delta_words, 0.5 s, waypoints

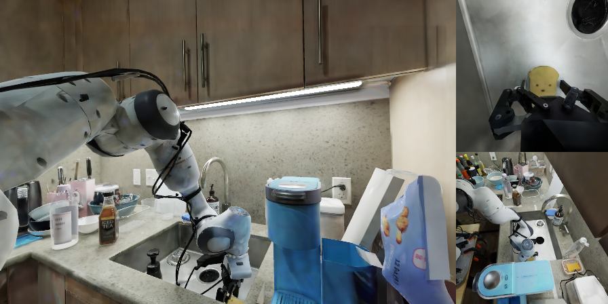R -7 536 626, -12 99 9, 52 -1 85, 88. Camera 388, 0 1 100, 100 2 0

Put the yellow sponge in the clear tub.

R up 1 near 1 tipaway 0 close 4
